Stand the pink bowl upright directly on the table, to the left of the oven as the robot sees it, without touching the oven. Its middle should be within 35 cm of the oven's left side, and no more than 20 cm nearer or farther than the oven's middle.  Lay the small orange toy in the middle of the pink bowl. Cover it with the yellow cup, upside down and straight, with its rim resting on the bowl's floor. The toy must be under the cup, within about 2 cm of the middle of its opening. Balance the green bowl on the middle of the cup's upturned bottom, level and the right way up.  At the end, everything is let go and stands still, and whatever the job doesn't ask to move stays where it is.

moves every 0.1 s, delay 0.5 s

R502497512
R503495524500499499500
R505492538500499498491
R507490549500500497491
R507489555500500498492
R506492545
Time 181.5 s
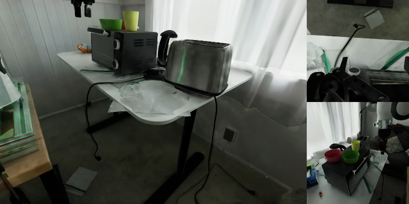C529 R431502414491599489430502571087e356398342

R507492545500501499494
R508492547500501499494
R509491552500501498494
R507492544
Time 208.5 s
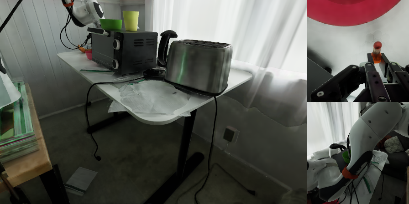C529 R426555534533594504491499600016e389438426

R460509477500516508490
R464509482500514507490
R474512490501510506490
R483513498502506505490
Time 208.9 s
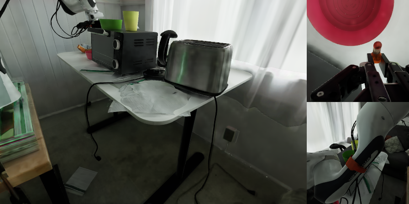C529 R412547527525597499511499599016e385430422

R490513503502504504490
R493511506502503504490
R495511509502502503490
R496510511502502503490
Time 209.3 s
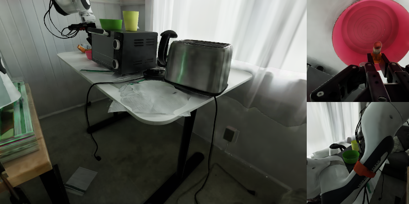C529 R402552519520598493525501597016e383427421

R497509512502501503490
R497508513503501503490
R498507514503501503490
R499506513502501502490
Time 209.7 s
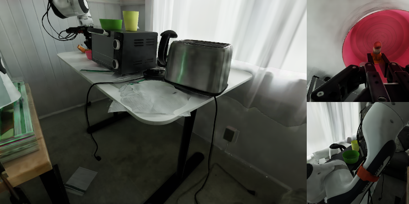C529 R401557517519598493527502596016e383428421

R499506513502501502490
R499504513502501502490
R499501514502501502490
R499499514502501502490
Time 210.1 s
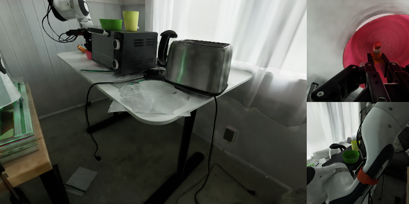C529 R400560517519598493528501596016e383429422

R499499514502501502490
R499499514502501502490
R499499514502501502490
R500499514
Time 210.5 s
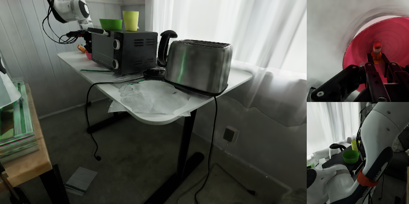C529 R400562516518598493528502596016e383430423

R500499511
R500500508
R500500504
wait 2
R500499497
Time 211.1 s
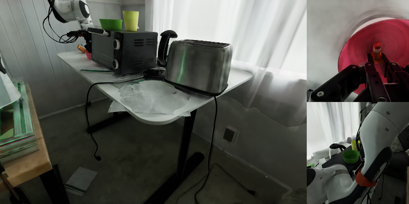C529 R400562519517598495530500596016e383431423

R500499497
R500499497
R500499497
R500499497
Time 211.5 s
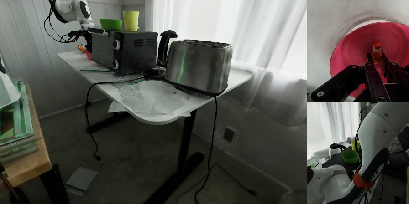C529 R400562521517598495529500596016e383432424

R500499497
R500499497
R500499497
R500499498
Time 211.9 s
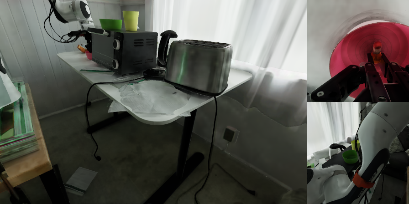C529 R400562521517598495529500596016e383432424

R500499498
R500499498
R500499499
hold
R500499499500500500515
R500499499500500500515
R500499499501500500515
R500499500501500500508
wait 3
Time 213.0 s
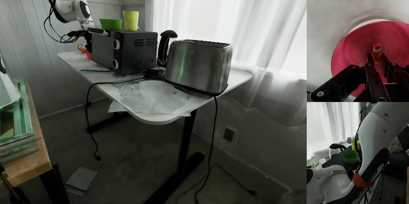C529 R400562520517598494529501596022e383432424

hold
hold
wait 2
R500488501
R500476501
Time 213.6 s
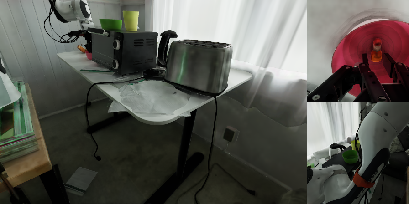C529 R400562520517598494529501596031e383432424

R501454499501500501500
R501437496500501502500
R505425489501502506507
R508420484503503510507
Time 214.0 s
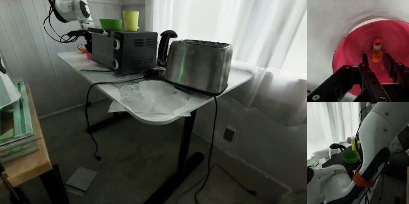C529 R400562520517598495529500596031e383431423

R511420480504504513510
R513421477505504514500
R512423476505504515508
R510424477505504515500
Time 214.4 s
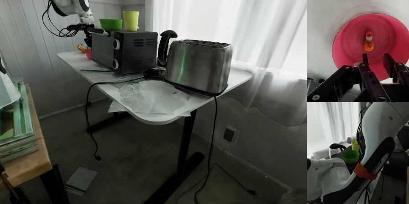C529 R400547522515599498530497595032e383424418

R512427475506504515508
R515429473506504516505
R522435467507505517509
R528439463507505517505
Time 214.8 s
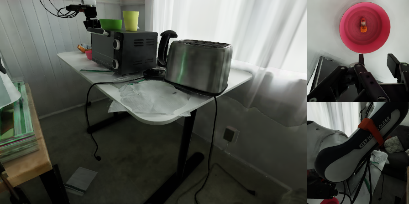C529 R405523519502600505535495593042e385413405

R530453462506504515509
R530465463505503514505
R528474466505503513500
R518485476503502509500
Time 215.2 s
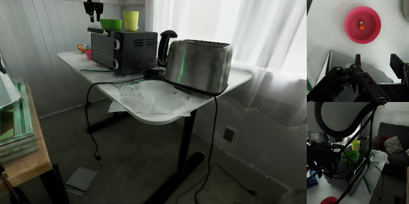C529 R411500513487598514542493591052e387405392

R520489476503502509505
R521491474503502509505
R527491470503502510505
R523492474502501508500
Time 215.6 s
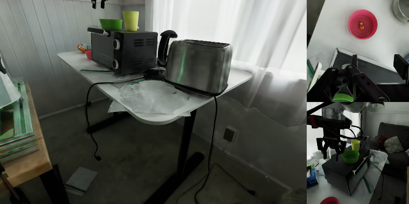C529 R421486502473594523548492588061e387400382

R525494473502501509500
R525495473503501509500
R529497470503502510500
R524498475502502508500
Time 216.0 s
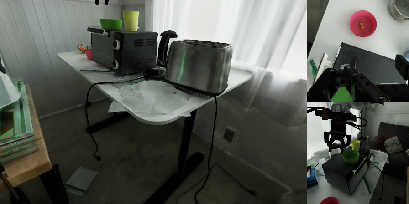C529 R428483495467590528551492585066e388399377

R525498474503502508508
R525499474503501509508
R529499470504501510506
R525500476502501508500
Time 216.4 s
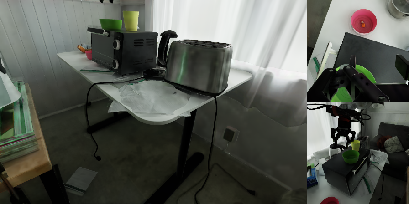C529 R437482487460586533554493584066e389398374

R527502476502501508500
R529504477502501509500
R532505475503501510500
R529505480502501508500
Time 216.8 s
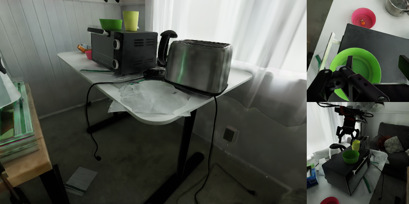C529 R445482479455581538557493582074e391398373

R532505480503501509508
R534505480503501509508
R538505477503501510507
R533505482502500508500
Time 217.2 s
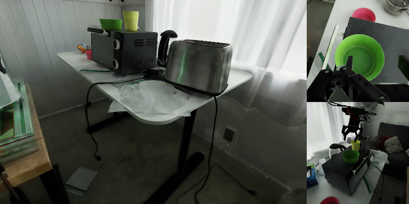C529 R453482470451576543560494580073e394399371

R534507481502500509500
R532508483502500509500
R532509483501500509500
R530509484501500508500
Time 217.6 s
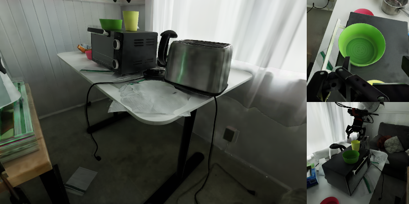C529 R461483462447570548563494577081e398400372

R526507488501499507500
R522506491500499506506
R519505493500499505506
R516505495500498504505
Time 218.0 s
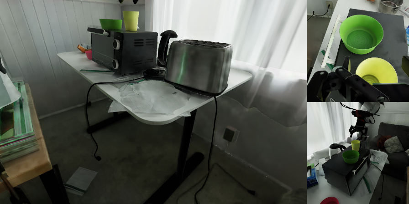C529 R469485456444564552565496576082e404402373

R515505495500498504500
R514505495499498504500
R514505494499499505500
R514505494499499505500
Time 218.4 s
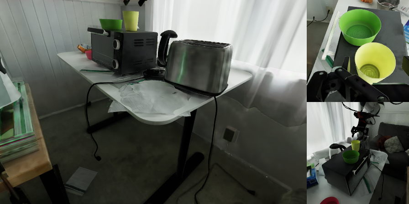C529 R474486451442561554567497574088e408405374

R512504495499499504500
R510503497499498503500
R508502499499498503500
R507501500499498503500
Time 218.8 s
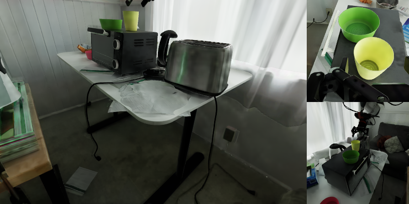C529 R476487450441559555567497574088e411406374

R507502500499498503500
R507502499498498503500
R507502499498498502500
R506501500
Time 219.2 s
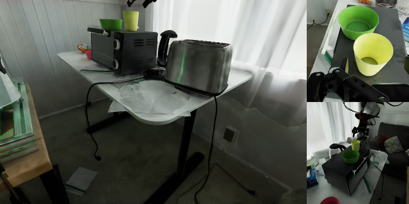C529 R478488449441558556568498574088e412407375

R504500501
R502499501
R500498500
R498498499
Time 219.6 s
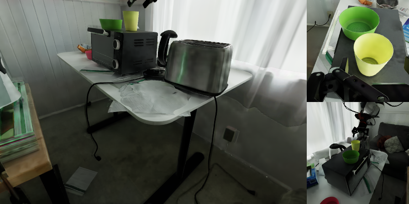C529 R478488449439557555567499575088e414408375

R498499498
R497500498
R497500498
R498500498
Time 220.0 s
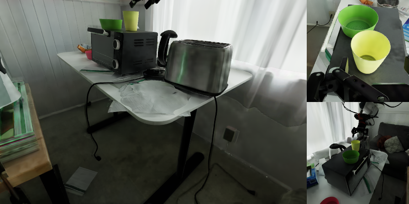C529 R480489449438557554566499575088e416410376

R498500498
R498499498
R498499499
R498499499
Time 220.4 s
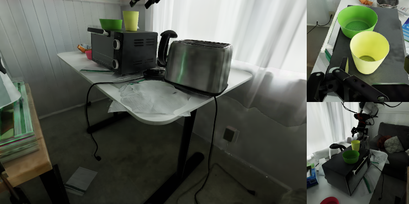C529 R480488449438557554566500575088e416410376

hold
hold
R493509504
R489516508
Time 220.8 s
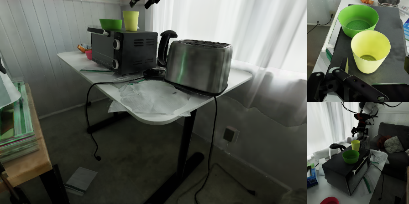C529 R480488449438557554566500575088e416410376

R486523512
R486525515
R487523514
R489519513
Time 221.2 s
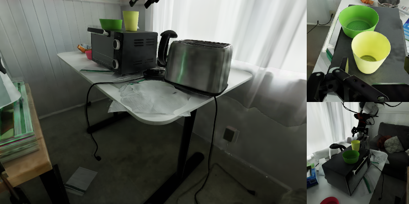C529 R479488449438557554566501575088e415409376

R492515512502501497500
R494511510503501497500
R495509510503501497500
R497506508504501498500
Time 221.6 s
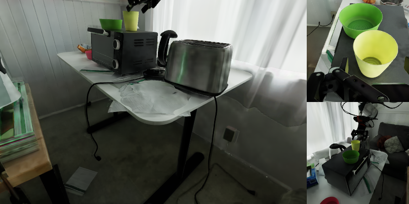C529 R475494451437557553566503575088e415409377

R498505509504501498500
R498505510504501498500
R498505511504501497500
R498504511504501497500
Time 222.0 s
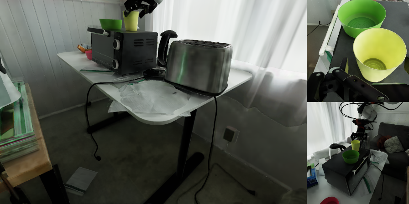C529 R472498453437558552566504575088e414409378

R498504511504501498500
R500502510504501498500
R501502509504501498500
R503501508504502498500
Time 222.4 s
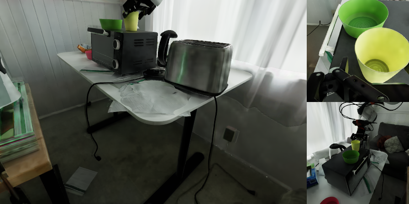C529 R471500454437558552565504576088e414409378

R503501508504502498500
R503501508504502498460
R503501508504502498460
R502501506503501498460
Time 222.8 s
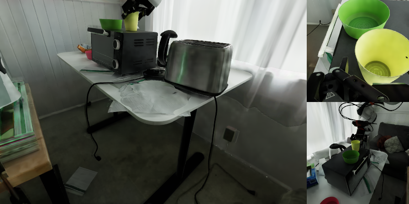C529 R470500454437558551565504576088e413409378

R501501503502500499460
R501501501501500499460
R501501500501500500460
R501501499500500500460
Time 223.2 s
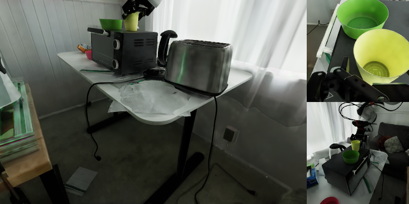C529 R470501456438558553566502575076e413409378

hold
hold
hold
hold
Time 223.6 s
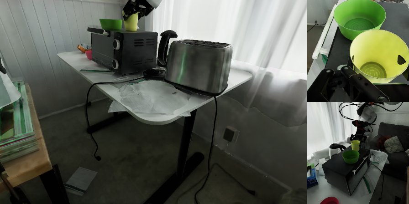C529 R470500457438557554566500575071e413408378

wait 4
R501498499497500497490
R501495499494500493490
R501491499489500488490
R499487498484500484490
R497486497481500481490
R495486497480501480490
R495490496480501480490
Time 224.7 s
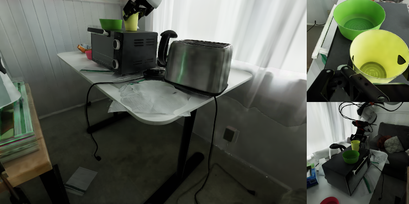C529 R471500457440558554566499575070e412408378

R495494495481502480490
R496498495481502480490
R496500495481502480490
R496500496481502479490
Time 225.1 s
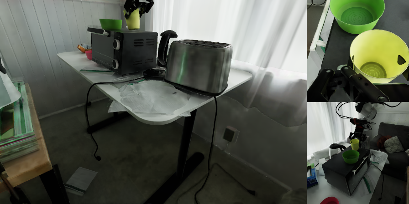C529 R472498457451576543565499576070e405404377

R497500496481502479490
R497500497482502479490
R498501497482502479490
R499502496482502479490
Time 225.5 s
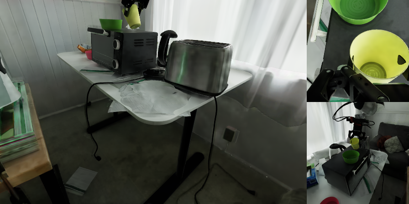C529 R472498456469591527565500576070e398401374

R500503496482502478490
R500506497482502478490
R500507498483502479490
R501505499488501484490
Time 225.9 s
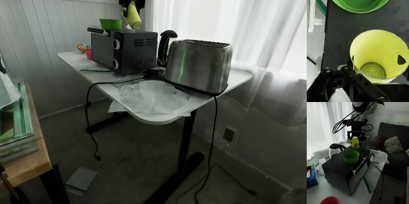C529 R472499456490599508565501576070e393399373

R502505500490501486490
R505505500491501487490
R506507500490502487490
R504506502492502489490
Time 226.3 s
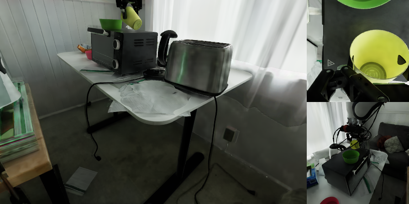C529 R472502454511599489565501576070e391399374

R503506502491501489490
R503505501490501489490
R502502500492502491490
R501501500495502494490
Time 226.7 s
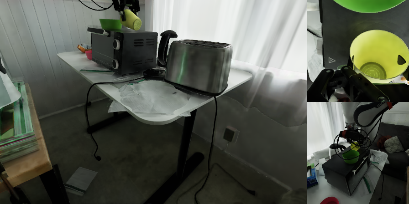C529 R472504454523595479565500576070e390399376

R502499500497502497490
R502499500497502498490
R502499500497502498490
R502499500497502498490
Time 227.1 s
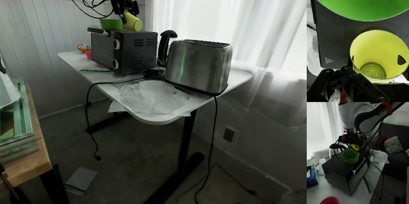C529 R472506454532591473565500576070e390400378

R502499501
R503498502
R503498502
R503498502
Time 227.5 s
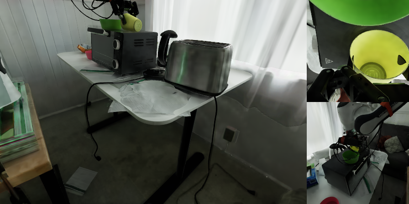C529 R472506454533590472565500576070e390400379

R503498501
R502498500
hold
hold
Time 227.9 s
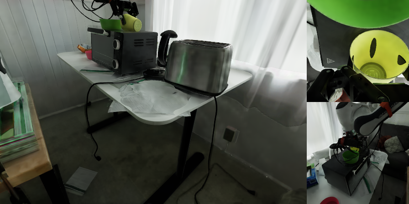C529 R472506454534589469566500575070e391400380

hold
R499500499500499500517
R499500499500499500517
R499500499500499500517
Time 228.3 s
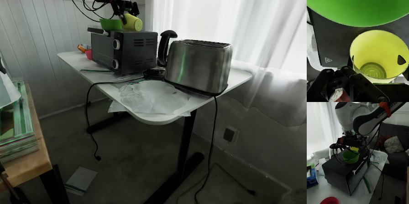C529 R473506454534589469566500575070e391401380

R499500499500500501512
hold
hold
hold
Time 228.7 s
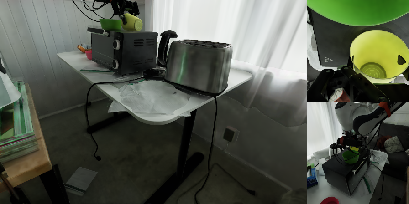C529 R473506454535589469566500575075e391401380

hold
hold
hold
hold
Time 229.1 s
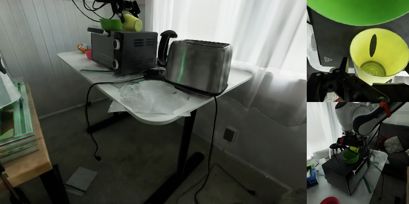C529 R473506454535589469566500575087e391400380

hold
R499501499504500504500
R500501499508500508500
R501501499513500513500
R503500499517499516500
R504500498519499518500
R503501497519500518500
R502502498519500518500
R502502499519500518500
R502503499519500517500
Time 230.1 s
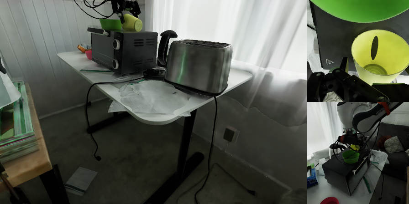C529 R473507454523594476567502575087e392400379

R503502499519500517500
R504502499519501517500
R504503498518501518500
R504504498517501519500
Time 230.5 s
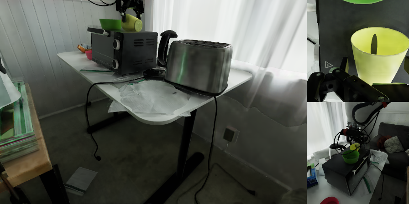C529 R473507453502600494566503575087e393400375

R506504499516501519500
R508504500516501519500
R510504501516501519500
R511505501516501520500
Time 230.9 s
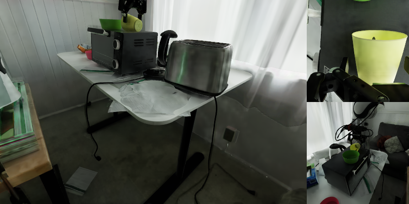C529 R473506453484598514565500576087e395400374

R512505500515501520500
R512506500513501517500
R512506500510501513500
R510506501506501510494
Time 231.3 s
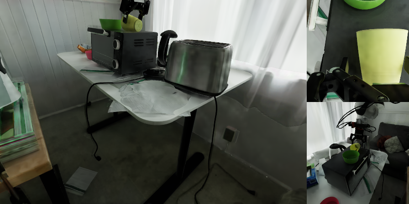C529 R473506452465588531565499576087e400402374

R509505501503501507494
R508504501502501506493
R507504500502502505500
R507504499501502504500
